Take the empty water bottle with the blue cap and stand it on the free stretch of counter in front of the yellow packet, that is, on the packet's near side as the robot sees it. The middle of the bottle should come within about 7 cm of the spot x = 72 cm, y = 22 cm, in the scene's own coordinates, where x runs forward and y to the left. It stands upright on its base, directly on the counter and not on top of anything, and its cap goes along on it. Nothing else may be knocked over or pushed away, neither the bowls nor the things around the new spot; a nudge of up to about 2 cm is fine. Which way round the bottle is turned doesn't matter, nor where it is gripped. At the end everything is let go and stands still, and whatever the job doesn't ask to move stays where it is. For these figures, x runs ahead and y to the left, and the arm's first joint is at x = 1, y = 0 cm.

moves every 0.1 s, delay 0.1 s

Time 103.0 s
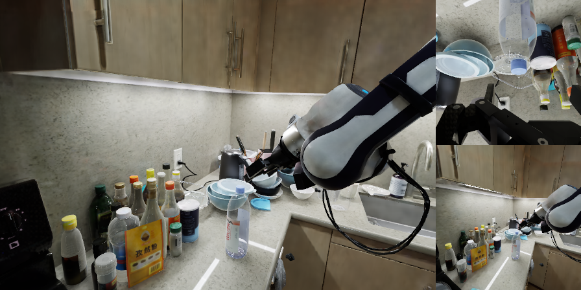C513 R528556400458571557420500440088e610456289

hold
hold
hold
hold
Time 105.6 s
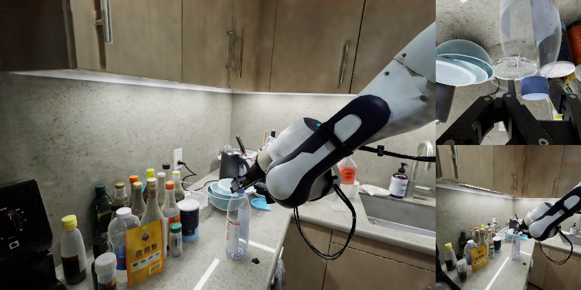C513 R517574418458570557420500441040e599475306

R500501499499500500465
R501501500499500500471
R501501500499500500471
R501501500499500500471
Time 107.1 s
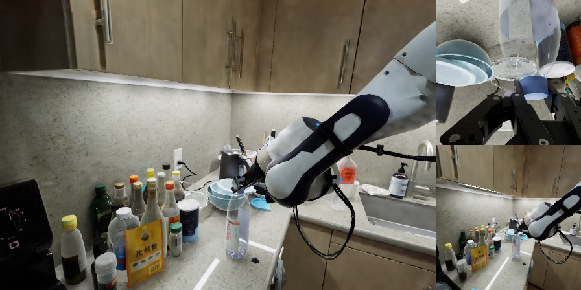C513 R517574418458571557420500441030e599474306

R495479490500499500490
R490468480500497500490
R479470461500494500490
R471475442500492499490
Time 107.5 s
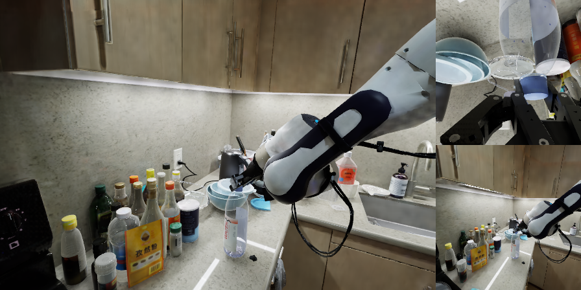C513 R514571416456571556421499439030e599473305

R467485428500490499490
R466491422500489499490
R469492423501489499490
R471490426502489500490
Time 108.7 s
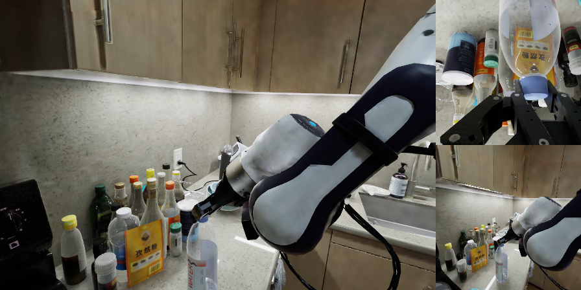C513 R489573371446573541438499422030e593466290

R503501502504501502490
R503498502504501502490
R503498501503501502490
R503498501503501502490
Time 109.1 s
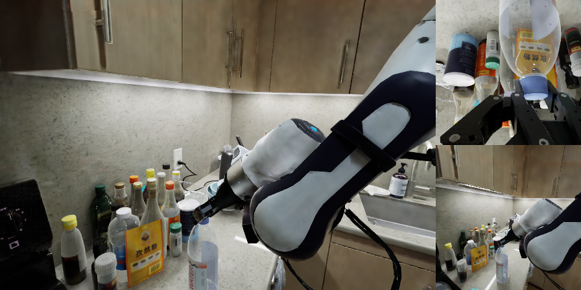C513 R489574371446573542438499422030e592466290

R503498501503501502490
R503498501503501502490
R503498501
R502498500
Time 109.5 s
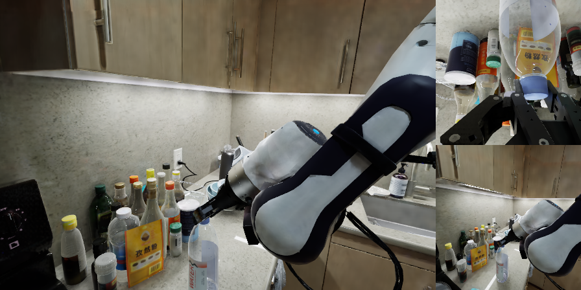C513 R489574371445571544438500422030e592466290

R501498500
hold
hold
hold
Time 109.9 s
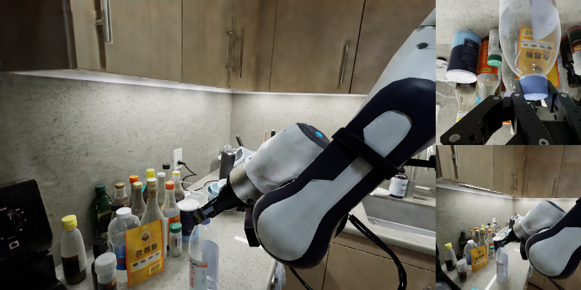C513 R490574371445571544438501422030e591466289

hold
hold
hold
hold
hold
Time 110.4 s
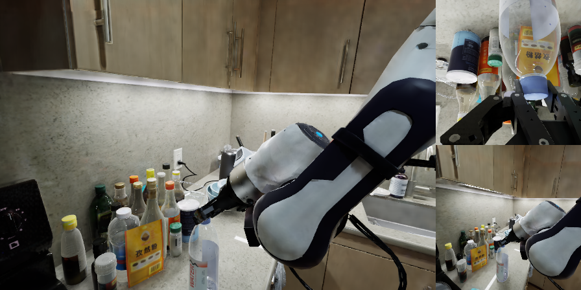C513 R490574371445571544437500422030e591466289

R500498499500500500528
R500498499500500500528
R500498500500500500528
R500499500500500500519
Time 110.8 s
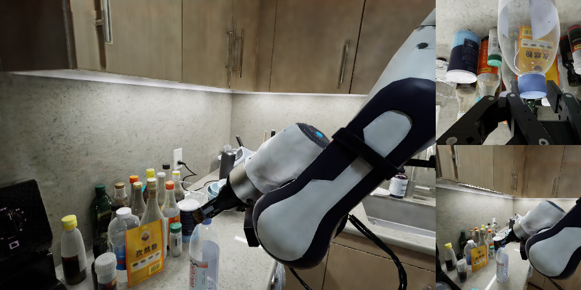C513 R490574371445571544437500422043e591466289

R501499500500500500509
hold
hold
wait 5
R504496497500500499531
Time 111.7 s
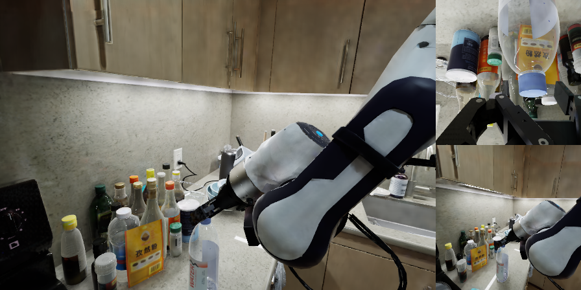C513 R490573371445571545437500422057e592466289

R507491494500500499531
R516477487500500499528
R523466479499500500518
R528460475499500499509
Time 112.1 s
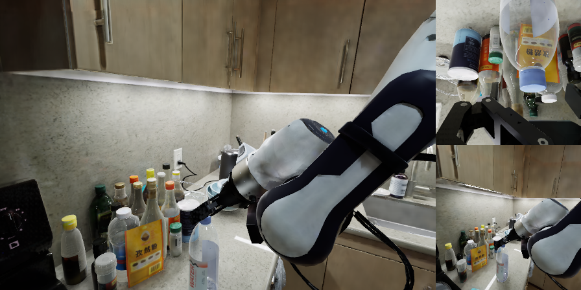C513 R491570370445570545437500422084e594464287

R530459473
R527468476
R522478480498499498500
R515490487498499498500
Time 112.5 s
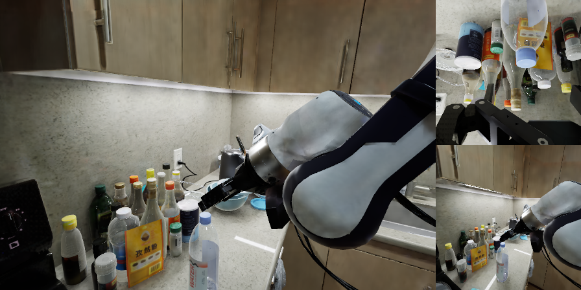C513 R498558365444569546437500422088e601456281

R509498492498499498500
R504502496498499498500
R500503497
R499502498
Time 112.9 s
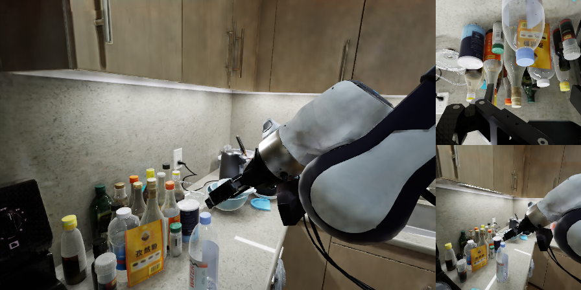C513 R501556363444570545437500423088e605453278

R498501499
hold
R498499501
R498498501
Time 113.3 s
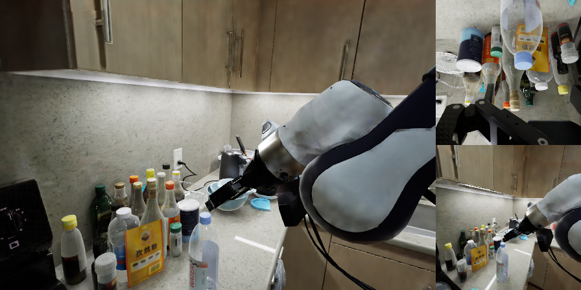C513 R501557362445571544437500422088e606453278

R498499501
R498499501
R498500501
hold
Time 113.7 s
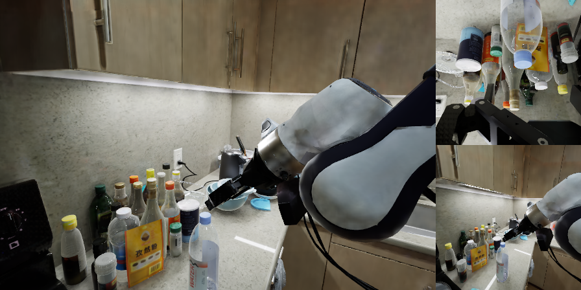C513 R501557362445571544438500422088e606453278

hold
hold
hold
hold
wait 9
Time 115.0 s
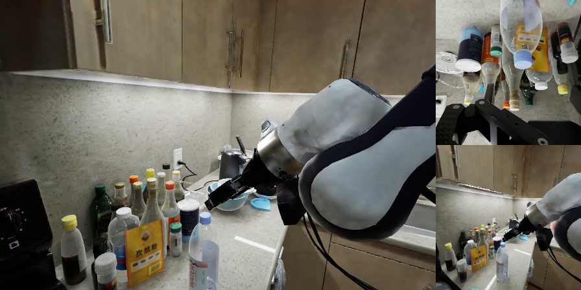C513 R501557362445571544437500422088e606453278

done
